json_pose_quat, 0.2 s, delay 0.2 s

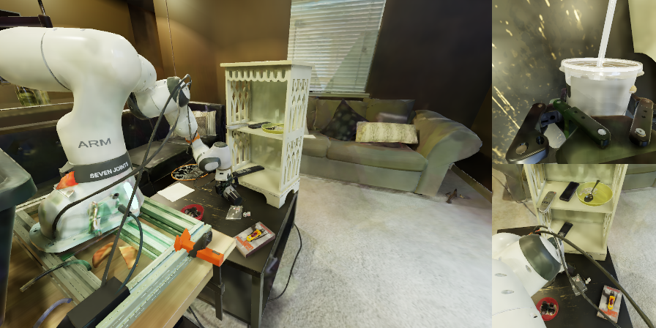R 628 89 26, 20 4 -98, 90 -40 17, 78. Camera -204 -507 674, 79 45 -41, 49 -87 0
{"arm": {"position": [0.628, 0.089, 0.026], "rotation": [0.038, 0.832, 0.545, 0.095], "gripper": 0.078}}

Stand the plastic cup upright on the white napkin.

{"arm": {"position": [0.629, 0.117, 0.031], "rotation": [0.021, 0.807, 0.582, 0.104]}}
